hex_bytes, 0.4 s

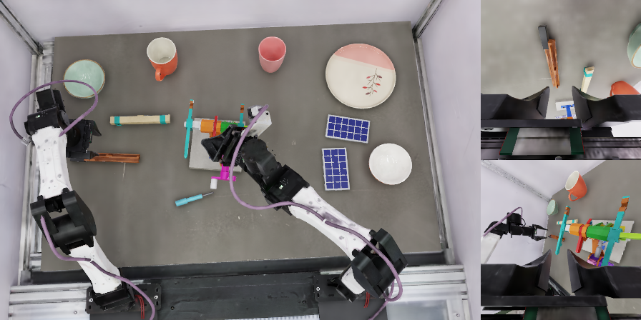R -72 1199 368, -61 37 70, 65 73 18, 33. L -404 1344 404, 2 99 10, 8 -10 99, 49. Camera 1441, 0 97 26, 100 0 0

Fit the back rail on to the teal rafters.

8218328028187DE80A9E092086F8E37978107E96CB
